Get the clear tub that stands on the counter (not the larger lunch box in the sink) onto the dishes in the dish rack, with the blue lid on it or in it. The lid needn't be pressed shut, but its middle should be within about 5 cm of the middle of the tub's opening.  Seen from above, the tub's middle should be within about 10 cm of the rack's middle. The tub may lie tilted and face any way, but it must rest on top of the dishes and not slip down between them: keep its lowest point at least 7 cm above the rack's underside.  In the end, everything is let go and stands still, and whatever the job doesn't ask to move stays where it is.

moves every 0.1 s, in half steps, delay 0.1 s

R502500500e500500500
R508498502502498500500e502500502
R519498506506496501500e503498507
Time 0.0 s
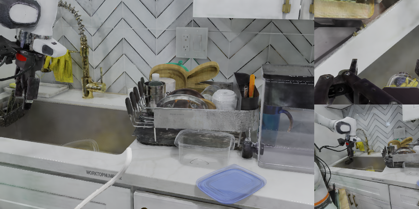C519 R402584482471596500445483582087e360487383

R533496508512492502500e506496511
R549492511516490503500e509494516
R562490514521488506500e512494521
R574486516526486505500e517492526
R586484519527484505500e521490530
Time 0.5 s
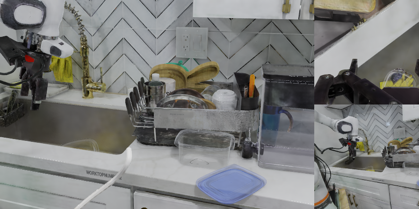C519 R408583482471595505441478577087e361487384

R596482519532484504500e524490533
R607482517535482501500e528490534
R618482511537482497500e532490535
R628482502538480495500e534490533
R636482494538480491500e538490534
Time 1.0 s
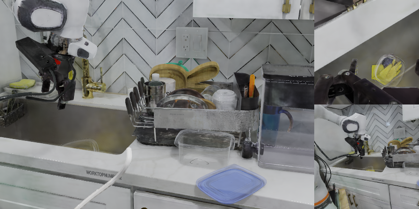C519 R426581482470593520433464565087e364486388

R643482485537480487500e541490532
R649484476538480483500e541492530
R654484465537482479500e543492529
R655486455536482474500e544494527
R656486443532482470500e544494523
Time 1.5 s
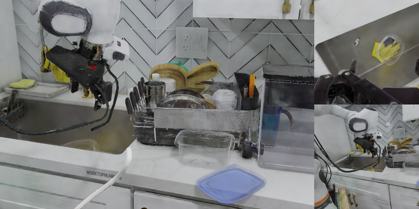C519 R452579476476590537422459548087e370484393

R654488432529484467500e545496521
R649488423527484467500e544496517
R643490416523486466500e544498515
R638492411519486463500e544498513
R629492405515488462500e541500510
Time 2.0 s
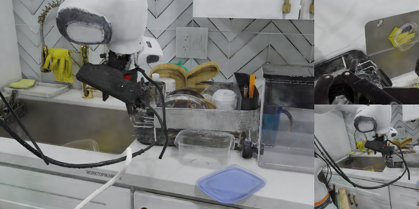C519 R478579461490586550411470534087e376484395

R618494405513490464500e539500508
R606494404511490465500e538500505
R595494408508492469500e534500503
R586494415506492471500e532500502
R574494425503494474500e528502501
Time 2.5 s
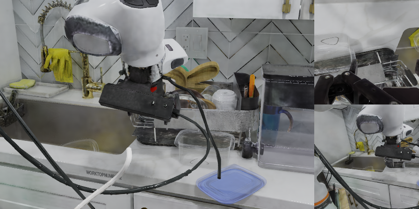C519 R496579443504584554405486528087e381484396

R563494439502494478500e524502503
R550494453501496482500e520502502
R538492471503498486500e516500503
R527492485502498490500e512500502
R520492494503498494500
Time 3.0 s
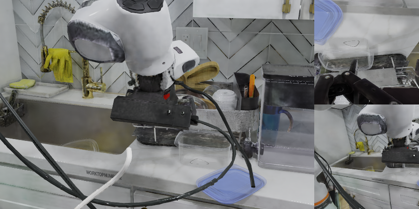C519 R505579431512583555403498525087e384484396

R516492499
R516492499
R515492499
R515492499
R513494498
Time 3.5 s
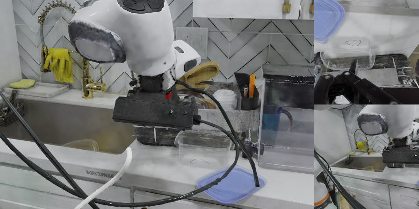C519 R506579430513583555403499524087e385484396

R509496498
hold
hold
hold
R496498501
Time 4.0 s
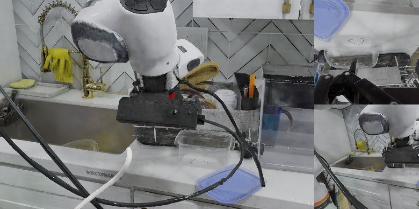C519 R507578430514582556403500524087e386484396

R496498501
R496498501
R496498501
R496498501
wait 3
R505514525509502498460
R512528551515502495460
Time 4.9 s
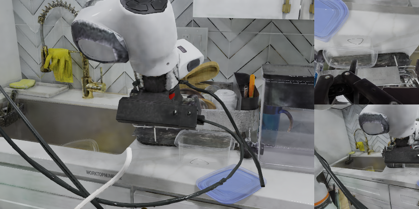C519 R507578430513582556403500524087e386484396

R513536558517500495460
R517552569518500493470
R520562573518500493480
R520558563514502492490
R520562565516502493500
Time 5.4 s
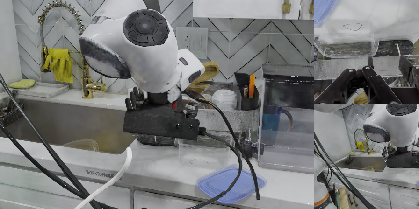C519 R510582442515572568403498523044e391485398

R523562570516502493500
R521554561514502492500
R522560563513502494500
R524558564511504494500
R524552556509504494500
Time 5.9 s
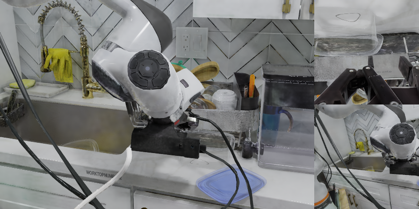C519 R512589454517561577403499523044e400486401

R521552549505502497500
R519550538
R518546534
R515540525496502497500
R512536521
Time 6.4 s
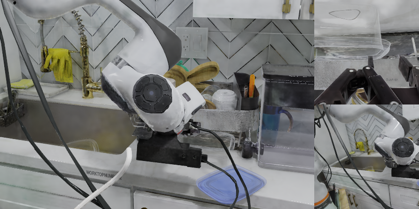C519 R515595463518556581403499523044e407489405

R509536516494502499500
R507534516494502499500
R507534516492504498500
R509534516492504498500
R507536516492502500500
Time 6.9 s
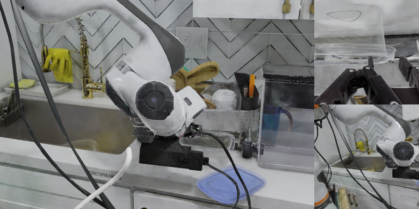C519 R516598466519555582403499523044e410490406

R506532511492502500500
R505528507494502501500
R506524503494504501500
R504522503494504499500
R502520502494502499500
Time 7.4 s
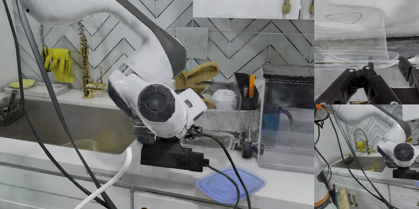C519 R517600467519555581403499523044e411491407

R502520502492502498500
R500518502494502501500
R500512502
R500506500
hold
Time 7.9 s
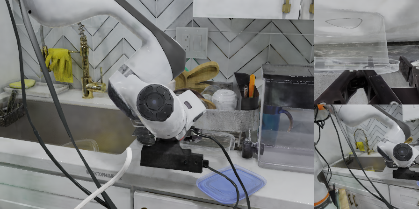C519 R517602468519557580403500524044e412491408

hold
hold
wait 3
R500498498500500500460
R498498498500500500460
R498498498500500500460
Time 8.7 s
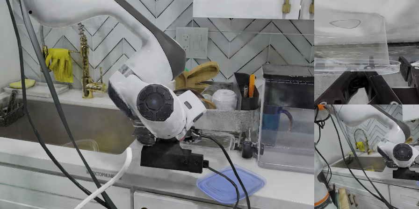C519 R517602468520557579403500524036e412491408

R498498498500500500470
R498498498500500500480
R496502499500500500486
R494502499500500502486
R494502499500500502486
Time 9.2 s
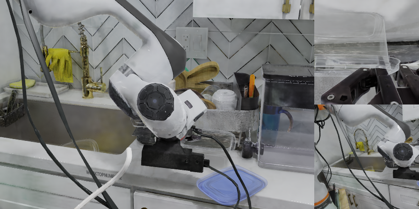C519 R517602468520557580403500524015e412491408

R494502499
R494502499
R494502499
R494502499
R483464491
R475428481
R470384474498496500490
R471348470498494498490
R473324472499490496490
R472318474498488498490
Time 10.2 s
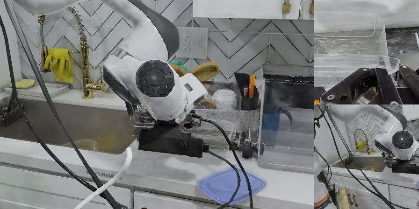C519 R516589464519559578403499524015e404488404

R477322483498488500490
R485326491496486499490
R501352535492486498490
R515376572490484498490
R524426598490486500490
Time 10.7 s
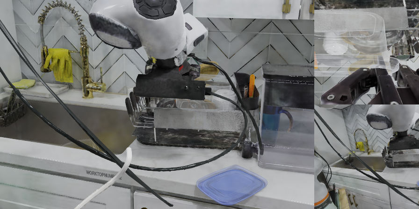C519 R513558463515561577402501519015e390484399

R527466611490488500490
R534496610490490500490
R539508583492492498490
R543512582492494498490
R545508584491496496490
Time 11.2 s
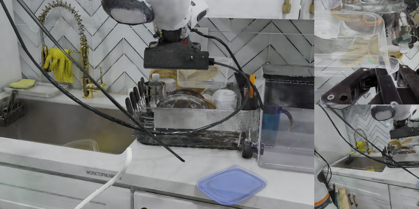C519 R514552480510565575401501513015e394485403

R546506590491496496490
R539502583493496495490
R538500577495496495490
R536502566494496497490
R536500558494496497490
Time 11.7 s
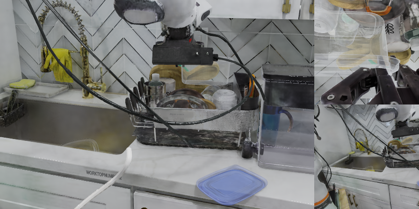C519 R518554493509568572401501512015e401487408

R532500553494496497490
R529498548497496495490
R527498542497496495490
R525498538
R524498535
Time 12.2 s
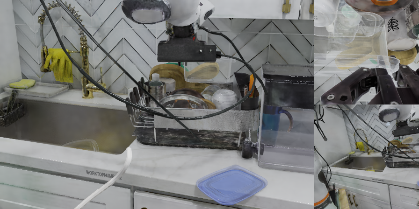C519 R520555500509570571401502510015e405489410

R522498533
R522498535
R521498529
R520498524
R517498520
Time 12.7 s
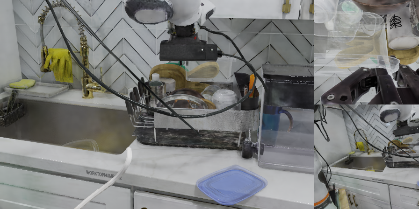C519 R521555503508570571401502510015e407490412

R515496515
R514496513
R510498510
R505500505
hold
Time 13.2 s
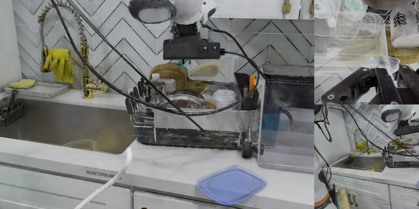C519 R523555505509570571400503509015e409491413

hold
hold
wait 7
R508512520496500499490
R517524538494502497490
R519524540
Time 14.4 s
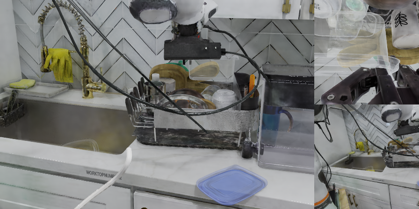C519 R524555506509571570401504509015e409491414

R523534549
R528536546496500499490
R531534541496500499490
R528534534494502497490
R523530529
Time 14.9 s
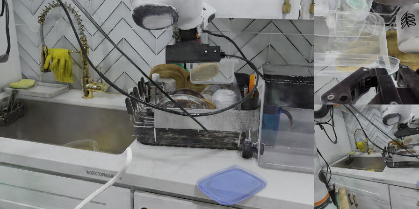C519 R526560513511573568401506510014e413493417

R518526524
R515520519
R513518515498500500490
R512520512
R512522512496502497490
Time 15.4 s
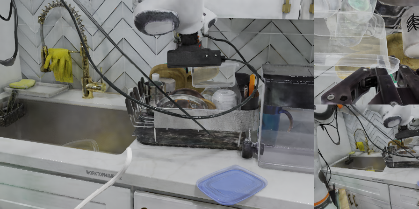C519 R527564516512574567401507510014e415495420

R509522514
R508518512
R506514509
R505510505
R506508503
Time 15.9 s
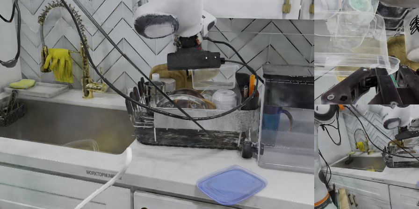C519 R528567517513574566401509511014e416496421

R506506503
R506508503
R506506503
R506504503
R504502503
R504500503
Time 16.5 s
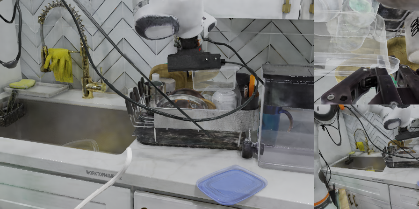C519 R528568517513575565401508511014e416496421

hold
hold
hold
hold
R498500500500500500521
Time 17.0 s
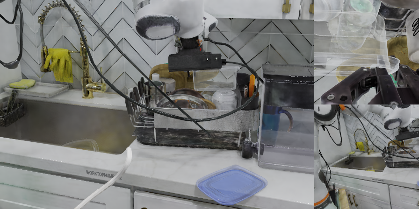C519 R529568518514574565401508511014e417497421

R498500500500500500521
R498500500500500500521
R498500500500500500512
hold
hold
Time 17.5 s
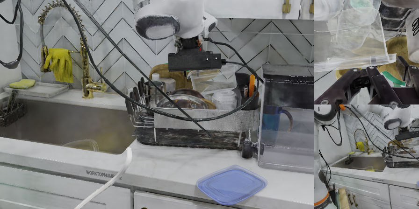C519 R528568518514574565401508511036e417496421

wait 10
R496470487504500501509
R493442474508500500509
R490414459514500501506
R484396446518500503500
R482416423516504511500
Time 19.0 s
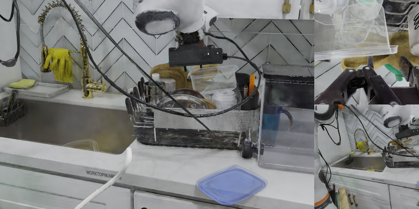C519 R530563517515573567401510512045e415496420

R481442407515508517500
R483468397513512525500
R482486425510508520500
R482490425510510522500
R484490426510512524500
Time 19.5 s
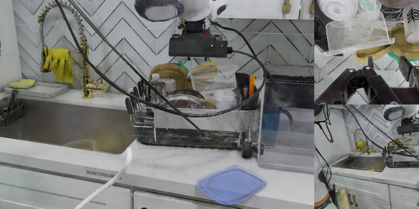C519 R531551501515569571402500520044e411491413

R484488413511514529500
R485486428510510522500
R486484424510510522500
R485484422512512525500
R486482414513514529500
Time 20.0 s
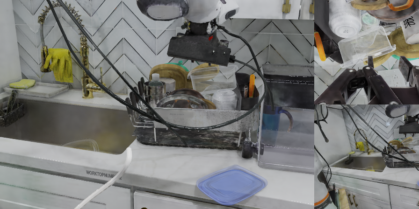C519 R532551488513569572405489528044e409490410

R485484430512512523500
R488484426512512523500
R486486426512514525500
R486486416513516527500
R487486432512512521500
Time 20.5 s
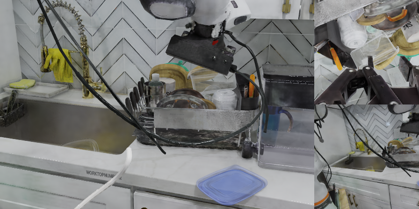C519 R534550472511568573412473538044e409490406

R487488428512512521500
R486492426514512523500
R485494418515514525500
R486494434514510521500
R489498433514512521500
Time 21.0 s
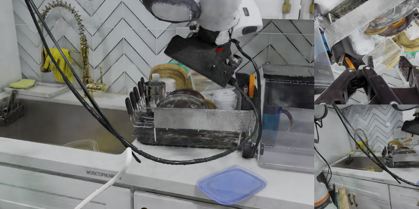C519 R534551456510566574420460546044e409489403

R491504431514514521500
R493510423516516523500
R493506440515510519500
R494512436515510519500
R496516434515512519500
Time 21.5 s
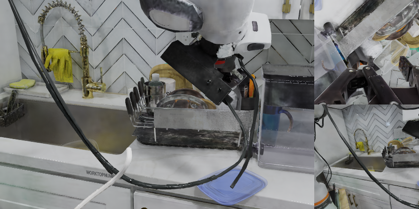C519 R534553442510564576431449551044e410490400

R498522426516514521500
R497516442515510517500
R498516438515512517500
R498518436517512520500
R498522426516514521500
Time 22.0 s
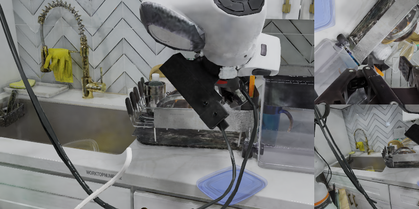C519 R534558429510562578442440555044e413491397

R497516440515510515500
R500516437515512515500
R502516435517512518500
R502520427517514520500
R503512442515510515500
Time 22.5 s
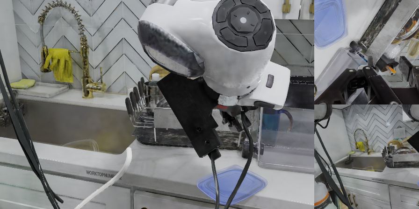C519 R534564415511559580454431556044e416492394

R506516438515512515500
R510518437517514518500
R512524429516516521500
R511516445515512517500
R512528449517514520500
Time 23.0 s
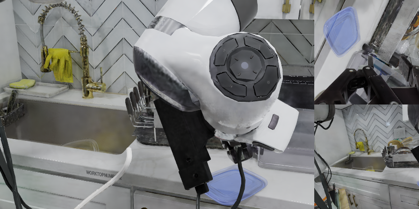C519 R533571402513556582469424556044e420495391

R513540454518516522500
R512542460516516521500
R512556470518518524500
R513560484518518524500
R511560494518518522500
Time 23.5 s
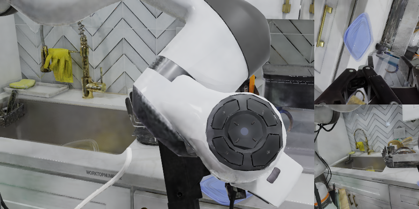C519 R534581394515552584487417554044e426499388

R510538500515512515500
R508532502514512513500
R507524503512512511500
R507520503513512509500
R507520503511512508500
